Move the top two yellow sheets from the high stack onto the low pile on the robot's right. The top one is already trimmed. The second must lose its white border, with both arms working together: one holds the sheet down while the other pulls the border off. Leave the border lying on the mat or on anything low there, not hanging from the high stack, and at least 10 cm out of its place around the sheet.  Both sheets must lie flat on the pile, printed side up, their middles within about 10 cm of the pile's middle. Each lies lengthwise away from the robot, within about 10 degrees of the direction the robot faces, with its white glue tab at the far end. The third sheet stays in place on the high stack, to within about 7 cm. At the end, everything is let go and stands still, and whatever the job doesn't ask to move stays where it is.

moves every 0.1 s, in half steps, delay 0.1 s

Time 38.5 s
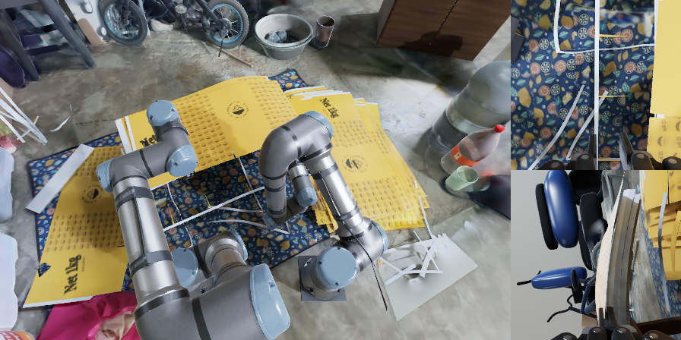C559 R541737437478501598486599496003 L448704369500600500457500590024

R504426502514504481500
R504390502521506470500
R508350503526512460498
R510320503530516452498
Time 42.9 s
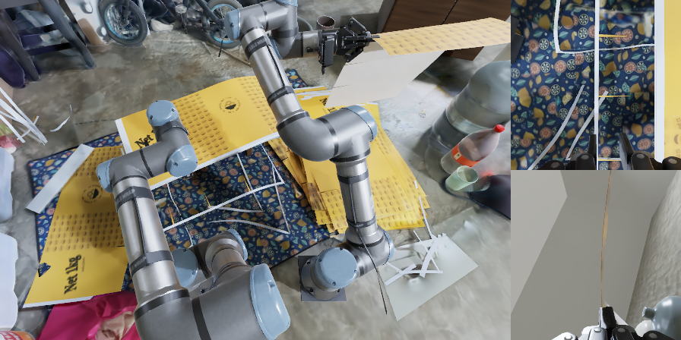C559 R599623440599486493512596475002 L448704369500600500457500590024

R460660434539496511498
R470666403527498508498
R481666376515498507498
R488666356506498505498
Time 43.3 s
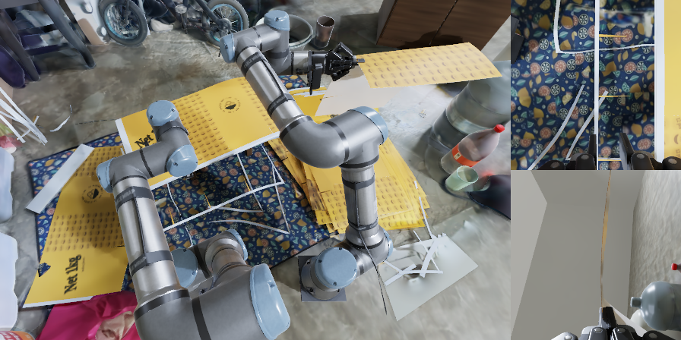C559 R594643432599491492508599491002 L448704369500600500457500590024

R495670351
R499674351498498504498
R502680360
R506686368
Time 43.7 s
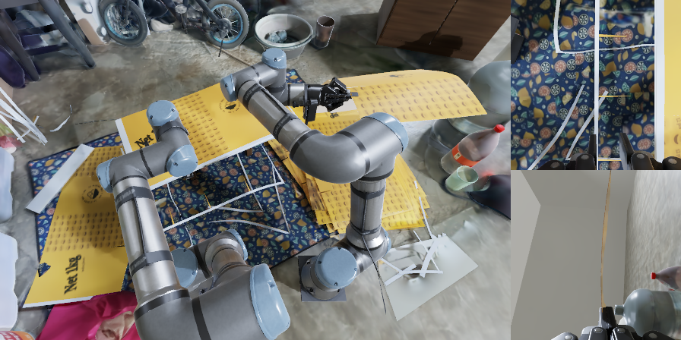C559 R593663415599493492506599491002 L448704369500600500457500590024

R506694380500500504498
R508698390
R506702404503500506498
R503706416505500506498
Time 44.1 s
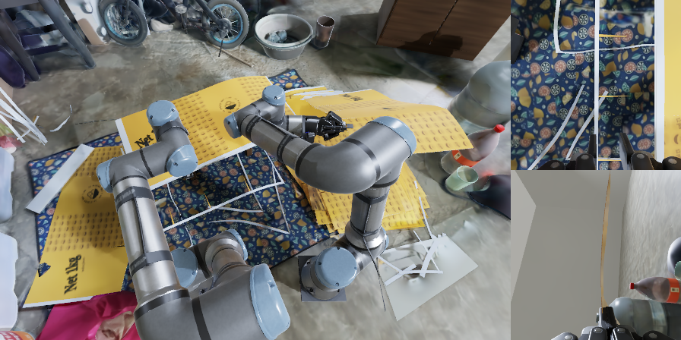C559 R594684402600494492505599491002 L448704369500600500457500590024

R500708428507500509498
R495712437507500509498
R493712445507498509498
R490710449507498509498
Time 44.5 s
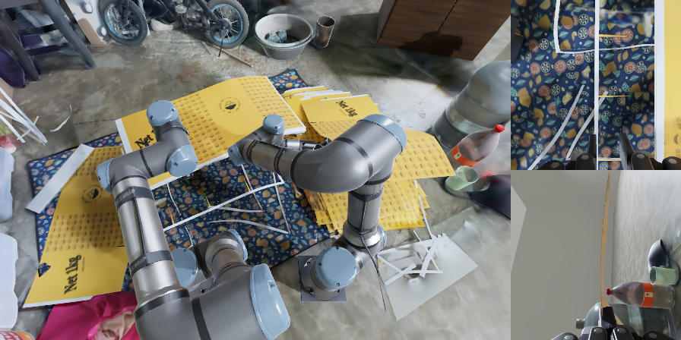C559 R593712392600498492502600494002 L448704369500600500457500590024

R480700456509498507498
R471690459509500507498
R459672466509500507498
R450660472509500507498
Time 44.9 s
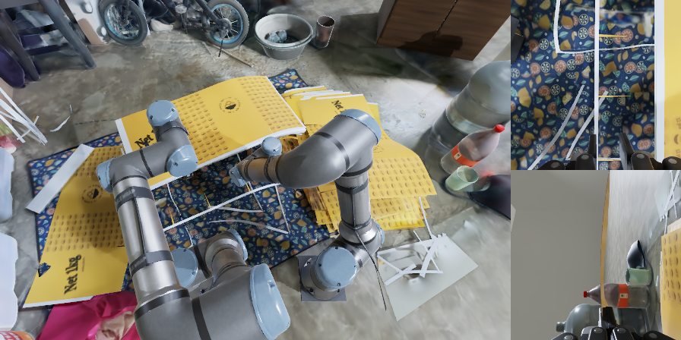C559 R591736387600501492498600497002 L448704369500600500457500590024

R442650475507500507498
R438644478507500507498
R437636480507500507498
R439630483507500507498
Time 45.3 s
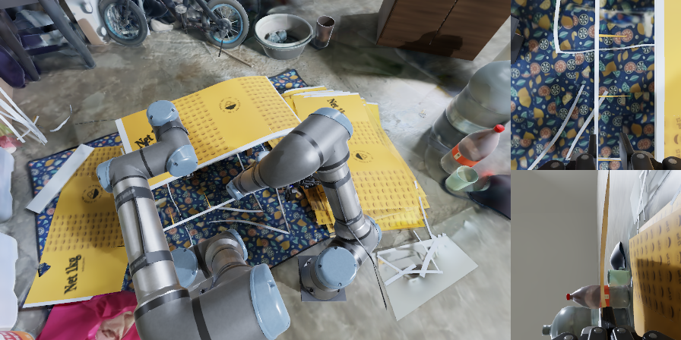C559 R585752385600504492496600500002 L448704369500600500457500590024

R449606486507500507498
R459584488506500505498
R473556492
R482534496
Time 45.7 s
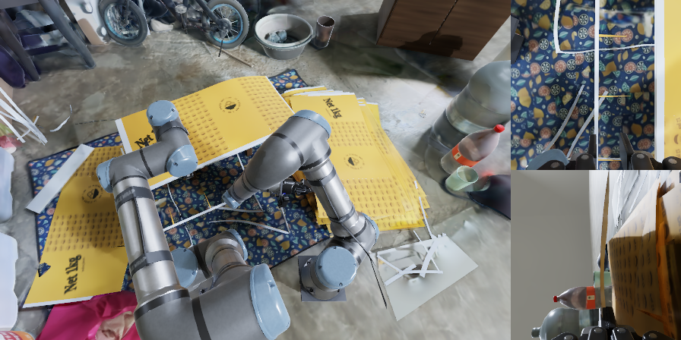C559 R578767383599507491493600503002 L448704369500600500457500590024

R490518497
R496508500
R498504500
hold
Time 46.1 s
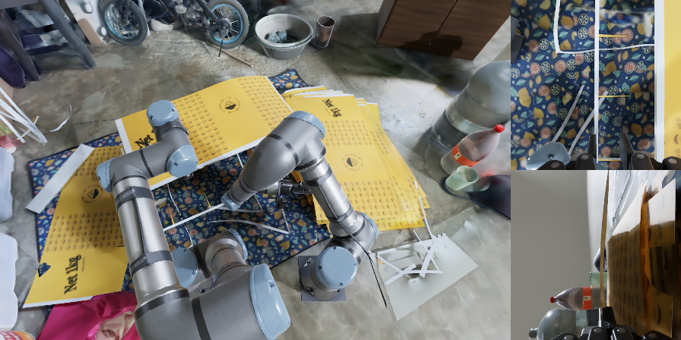C559 R577769382599507491493600504002 L448704369500600500457500590024

hold
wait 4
R500498500500498504528
R500500500501500508528
R500500500501500512528
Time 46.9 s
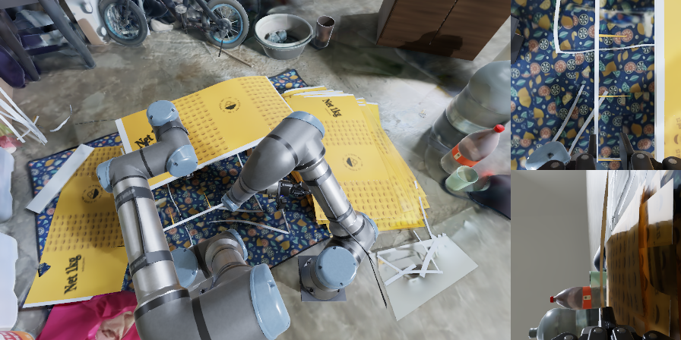C559 R577769382599508492493600504002 L448704369500600500457500590024

R498500502501500514528
R492500501501500512519
R486500501501500508500
R466500503
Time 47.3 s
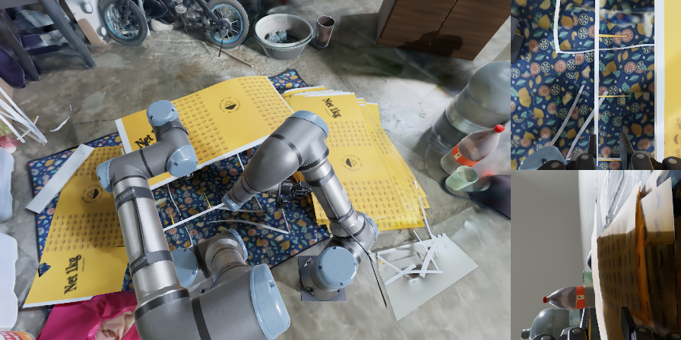C559 R577769383599513492488599504030 L448704369500600500457500590024

R446500503
R421498507
R405498508
R413472506500506500506
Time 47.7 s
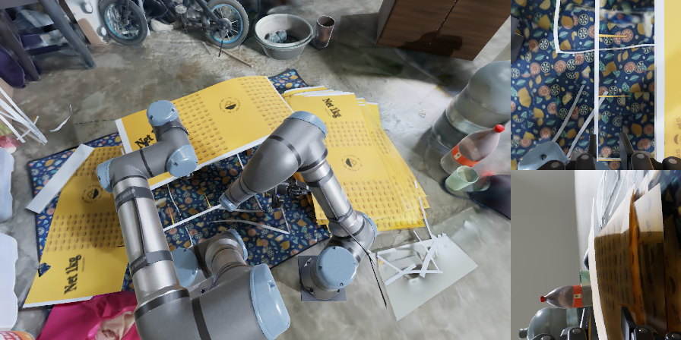C559 R571769383599514493486599505030 L448704369500600500457500590024

R425444506500510500506
R446418501500514500512
R462400501500516500512
R476408500500514500511
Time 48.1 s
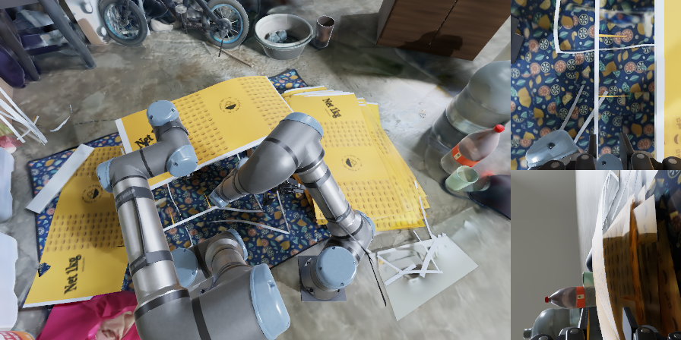C559 R561762384598514489486599505036 L448704369500600500457500590024

R486422501500512500508
R492448501500508500505
R496468500
R498482500
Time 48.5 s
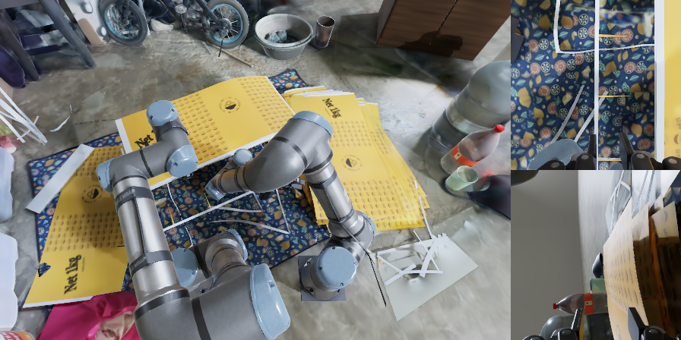C559 R560754384598514485487599505044 L448704369500600500457500590024

R498490500
R498494500
hold
hold
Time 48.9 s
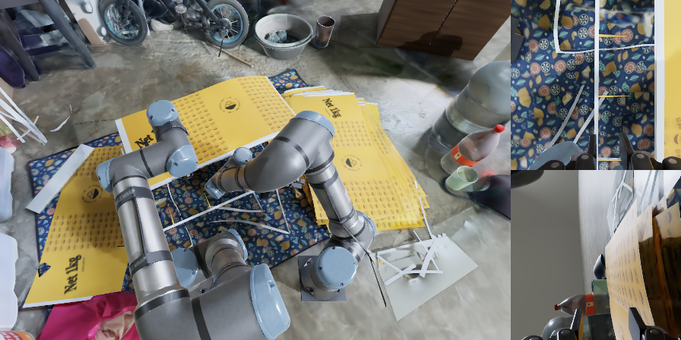C559 R559753384598514484487599505044 L448704369500600500457500590024

hold
hold
hold
hold
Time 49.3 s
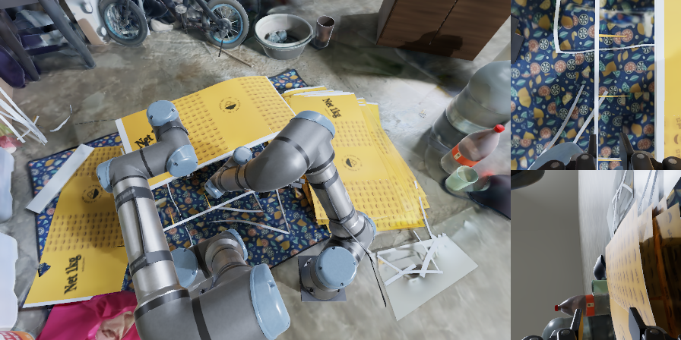C559 R559753384598514484487599506044 L448704369500600500457500590024

hold
hold
hold
hold
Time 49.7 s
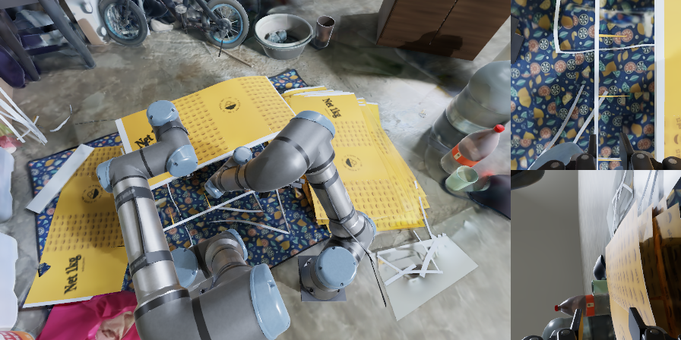C559 R559753384598514484487599506044 L448704369500600500457500590024

hold
hold
hold
hold
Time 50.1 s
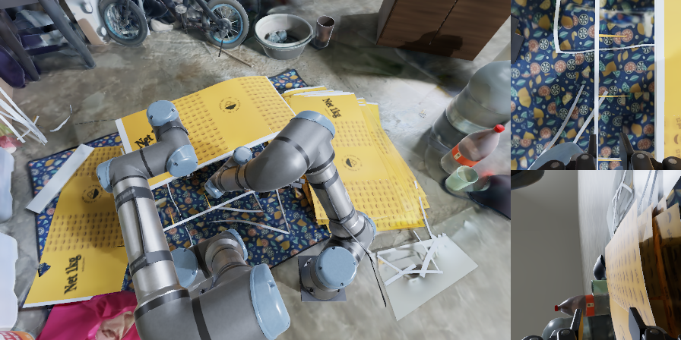C559 R559753384598514484486599506044 L448704369500600500457500590024

done
